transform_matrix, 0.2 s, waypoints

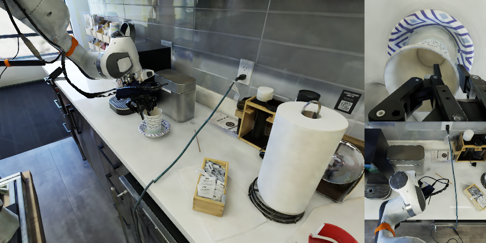R 589 127 90, 16 -9 -98, -79 59 -18, 28. Camera 260 -571 539, 52 67 -53, 80 -61 1
matrix: -0.594 -0.789 0.158 0.589 -0.804 0.586 -0.095 0.127 -0.018 -0.184 -0.983 0.090; gripper: 0.028

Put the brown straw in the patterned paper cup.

matrix: -0.591 -0.792 0.156 0.587 -0.807 0.584 -0.093 0.127 -0.017 -0.181 -0.983 0.134
